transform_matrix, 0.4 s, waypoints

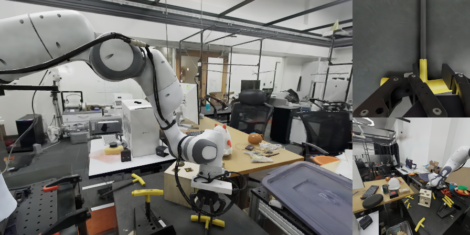R 592 -158 23, -25 -15 -96, -64 77 4, 40. Camera 183 -544 547, 57 80 -21, 82 -58 0
matrix: -0.727 -0.640 -0.250 0.592 -0.623 0.767 -0.153 -0.158 0.290 0.044 -0.956 0.023; gripper: 0.040

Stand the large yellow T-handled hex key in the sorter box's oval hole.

matrix: -0.722 -0.653 -0.227 0.596 -0.630 0.757 -0.174 -0.164 0.286 0.017 -0.958 0.016
